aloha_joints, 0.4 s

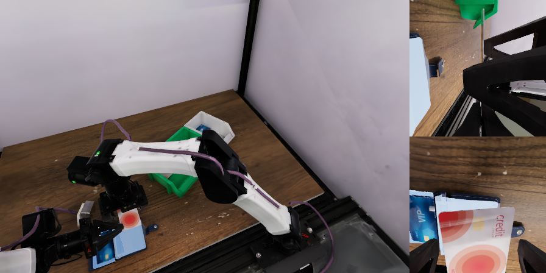R joints 58 132 120 -74 -3 54, 239 92 89, -1 7 -100, 7 -100 -7, 68. L joints -7 86 18 14 75 -38, 201 122 90, 5 -97 -23, 3 -23 97, 0. Camera -117 0 707, 64 -27 -72, -39 -92 0
[-0.117, 1.509, 0.317, 0.247, 1.307, -0.665, 0.00, 1.016, 2.308, 2.096, -1.299, -0.050, 0.942, 0.77]

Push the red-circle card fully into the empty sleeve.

[-0.101, 1.505, 0.336, 0.162, 1.304, -0.602, 0.00, 0.991, 2.051, 1.728, -1.075, -0.140, 0.923, 0.77]
